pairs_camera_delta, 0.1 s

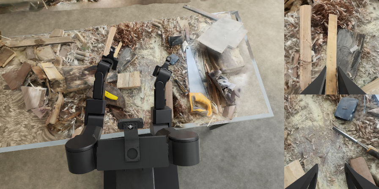R 120 -140 1267, 2 -19 98, 92 38 5, 48. L -183 -233 1305, 20 -46 87, 93 37 -2, 19. Camera 1292, -1 -29 -96

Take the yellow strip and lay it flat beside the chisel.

R: position x=-30 y=-37 z=-6 rotation rx=+1.6 ry=-6.3 rz=+1.9 grip=+1 | L: position x=-2 y=+0 z=+0 rotation rx=+0.1 ry=-0.2 rz=-0.1 grip=-19
